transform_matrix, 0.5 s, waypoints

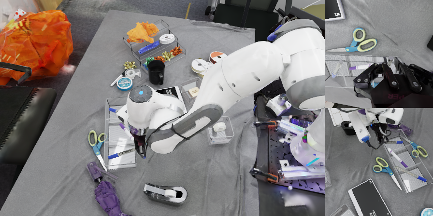R 657 135 79, 7 2 -100, -31 95 0, 27. Camera 472 571 1019, 12 -56 -82, -98 -21 0
matrix: -0.949 -0.306 0.073 0.657 -0.305 0.952 0.020 0.135 -0.075 -0.004 -0.997 0.079; gripper: 0.027

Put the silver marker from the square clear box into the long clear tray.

matrix: -0.951 -0.302 0.069 0.656 -0.301 0.953 0.019 0.135 -0.071 -0.003 -0.997 0.179; gripper: 0.081
